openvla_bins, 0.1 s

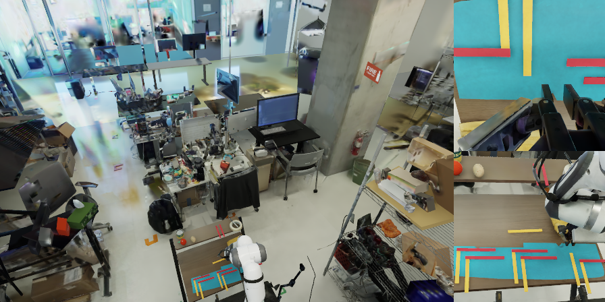R 110 922 2080, -3 79 62, -94 19 -29, 20. Camera 2040, 0 -82 -57

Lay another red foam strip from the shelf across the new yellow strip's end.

122 120 132 131 127 128 84
